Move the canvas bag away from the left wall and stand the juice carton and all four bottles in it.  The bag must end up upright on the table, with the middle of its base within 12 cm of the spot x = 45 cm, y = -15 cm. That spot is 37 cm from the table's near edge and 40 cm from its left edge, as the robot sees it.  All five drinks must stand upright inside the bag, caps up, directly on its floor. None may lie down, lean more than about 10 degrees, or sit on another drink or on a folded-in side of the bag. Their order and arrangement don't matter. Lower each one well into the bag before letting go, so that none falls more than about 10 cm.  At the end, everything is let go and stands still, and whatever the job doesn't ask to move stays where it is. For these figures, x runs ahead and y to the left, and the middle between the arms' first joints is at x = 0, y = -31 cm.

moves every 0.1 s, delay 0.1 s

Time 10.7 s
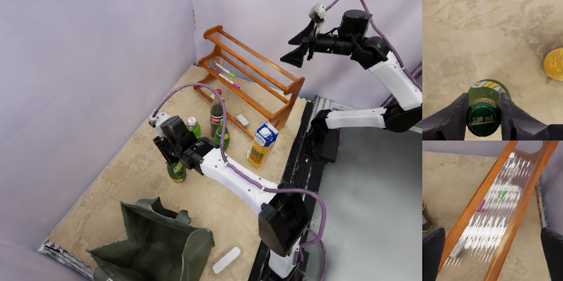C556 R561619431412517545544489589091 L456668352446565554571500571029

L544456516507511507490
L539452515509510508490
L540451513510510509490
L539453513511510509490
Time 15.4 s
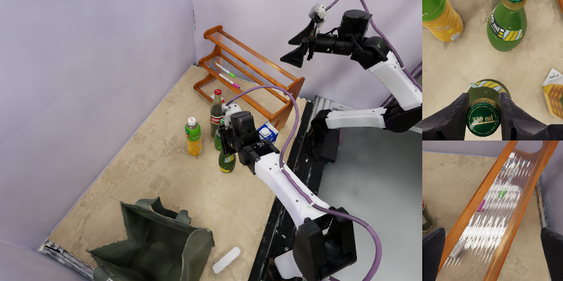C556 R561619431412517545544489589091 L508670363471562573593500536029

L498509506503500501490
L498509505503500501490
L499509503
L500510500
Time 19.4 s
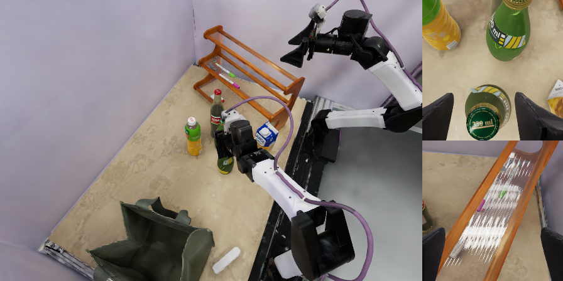C556 R561619431412517545544489589091 L507676366470556577593500536058

L502507495496500499500
L502501492497500499500
L503495490
L506480483
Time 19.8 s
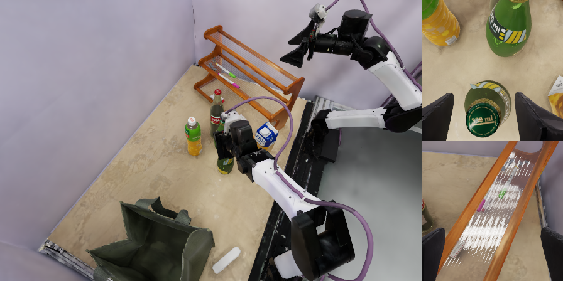C556 R561619431412517545544489589091 L507678365470558576593500536058

L509465477
L509456478502500500500
L507454482
L498456481502495498500
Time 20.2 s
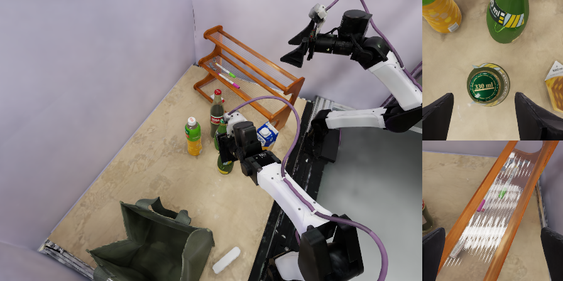C556 R561619431412517545544489589091 L509672359471560575593500536058

L491457478501492496500
L483459469501488495500
L478459463502485495500
L478462460502485495500
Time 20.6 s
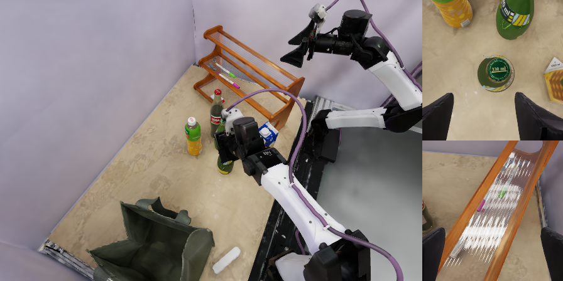C556 R561619431412517545544489589091 L507663353468561572591498542058

L486471471502489496500
L485472472502489496500
L485473471501489495500
L480468465502487495500
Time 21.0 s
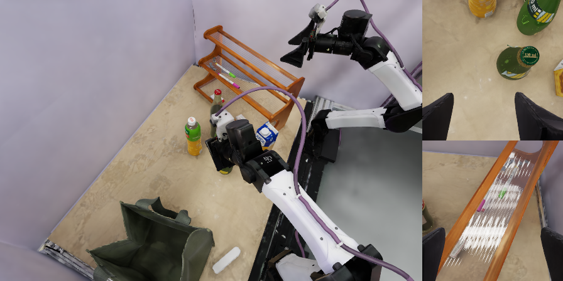C556 R561619431412517545544489589091 L501657343461563567584495553058

L485469472503490497500
L487469471503490497500
L488471470503490496500
L483469465503488495500
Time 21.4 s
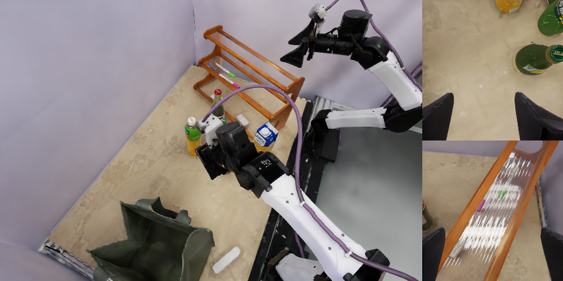C556 R561619431412517545544489589091 L494651334455565561577494564058

L488473473504491496500
L490474473503492497500
L491475472502492497500
L486472465502490497500
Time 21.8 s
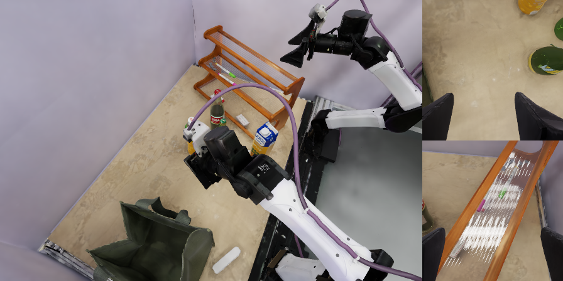C556 R561619431412517545544489589091 L488646325450567555568492573058

L488475473503493498500
L489480473502494497500
L488484473500494496500
L483481467500493496500
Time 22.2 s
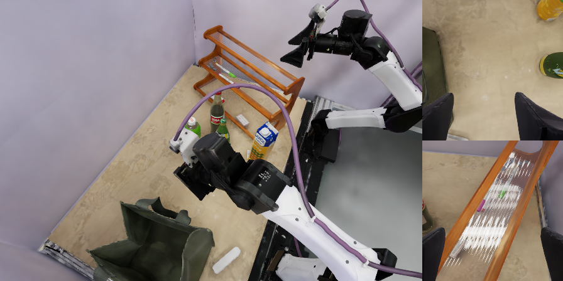C556 R561619431412517545544489589091 L483640315445567549559490580058

L487484475500495498500
L488487474500496498500
L488489473499496497500
L483487467499494497500
